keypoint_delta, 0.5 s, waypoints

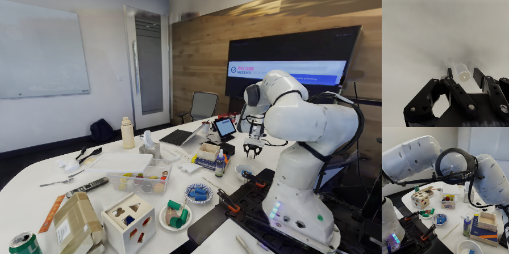R 488 635 1130, 0 100 0, -90 0 44, 45. Camera 658, 1 34 94, 100 -3 0

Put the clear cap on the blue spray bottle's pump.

R501500498493500503501499498
